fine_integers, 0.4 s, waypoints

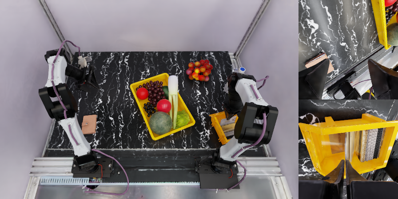R 223 -386 101, -21 -33 -92, -93 -23 29, 2. L 367 323 160, 10 -58 -81, -11 -81 57, 71. Camera -172 14 963, 50 1 -86, 0 -100 -1
22286,-38649,10063,21892,-16477,438,165,36715,32272,16046,25147,-991,1683,7128

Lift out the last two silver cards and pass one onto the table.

23601,-38030,14141,24359,-18826,4460,0,36729,32260,16034,25135,-984,1680,7194
